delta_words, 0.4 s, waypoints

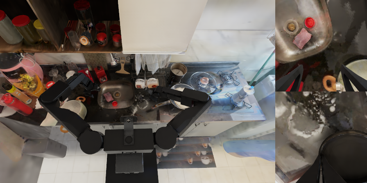R 149 1142 583, -18 98 10, 47 0 88, 2. L -343 1081 597, 23 97 -7, -31 0 -95, 69. Camera 1234, 2 87 50, 100 -2 0

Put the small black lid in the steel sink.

R left 153 down 11 away 2 tipnear 10 tipleft 3 close 2 L right 0 open 1
